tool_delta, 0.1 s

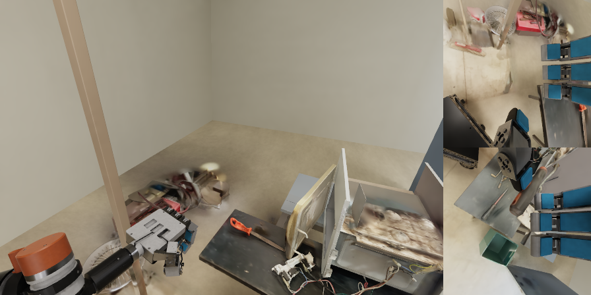R 667 409 203, 2 99 12, -52 11 -85, 8, tips -98 -70 133, -89 -96 125, -56 -99 108, -31 -113 103. L -124 562 418, -9 99 5, 4 -5 100, 41, tips -100 64 136, -102 120 137, -74 133 135, -44 142 127. Base. Camera 675, 0 43 90, 100 -1 0

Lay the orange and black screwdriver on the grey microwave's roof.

R495496490501499499499t500500500i500500500m500500500r500500500 L500500500t501500500i500500500m500499500r500499500 B500500500
